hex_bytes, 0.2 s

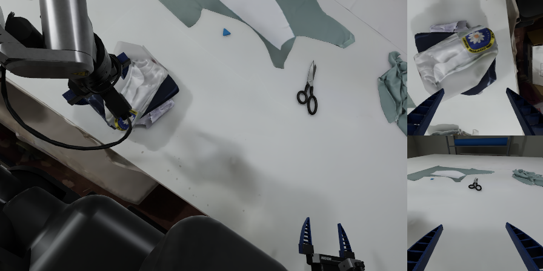R 542 710 -88, 18 26 95, 98 0 -18, 102. L -93 669 267, 8 99 11, -74 13 -66, 102. Camera 862, 24 95 22, 97 -24 0

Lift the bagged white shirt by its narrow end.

8008008008008008000009207F88AE72382CC41000
